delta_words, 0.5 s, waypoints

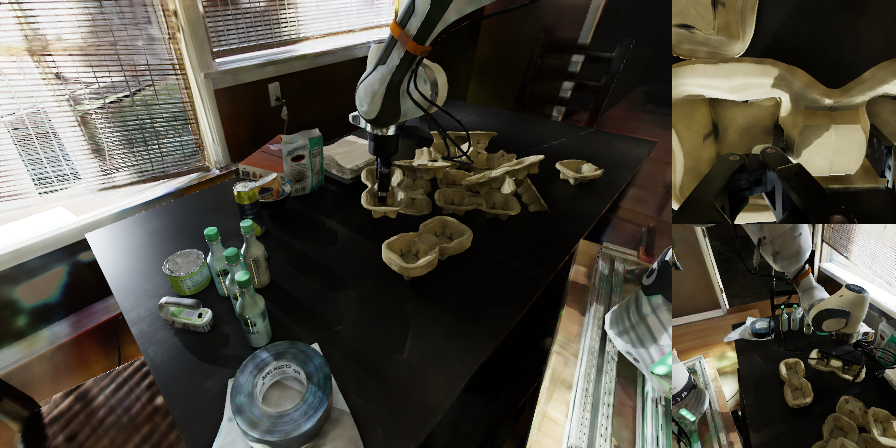R 101 437 734, 0 100 0, -7 0 -100, 60. Camera 540, -2 58 81, 100 4 0

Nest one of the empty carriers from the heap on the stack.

R right 40 up 30 near 64 cw 27 close 40
